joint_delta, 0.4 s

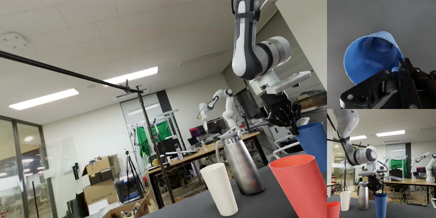R joints 0 24 -3 -118 -7 142 3, 598 -40 172, 1 -12 -99, 1 99 -12, 3. Camera 18 389 272, 98 -4 21, 3 -95 -32

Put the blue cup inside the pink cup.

R525348525433500399540497
